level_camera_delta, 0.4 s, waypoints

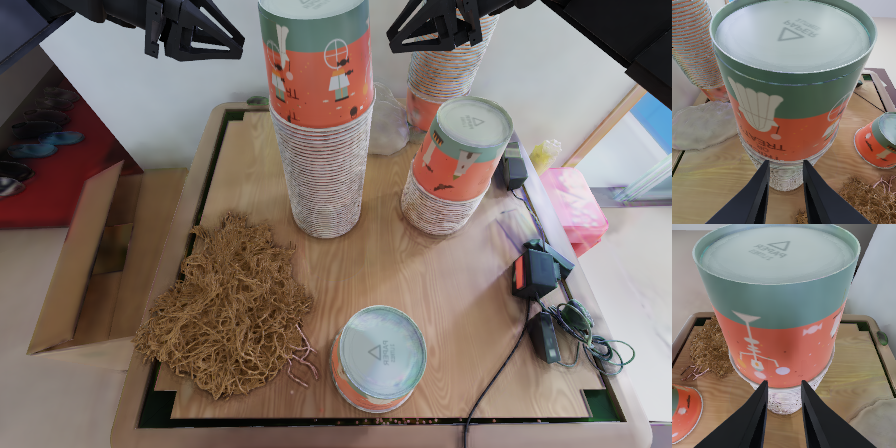R 82 213 422, -86 51 -4, -5 0 100, 25. L -136 213 408, 86 50 6, 7 -1 -100, 25. Base. Camera 609, 0 85 52, 100 0 0

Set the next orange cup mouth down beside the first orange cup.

R473500501 L529501501500500500499 B499500500
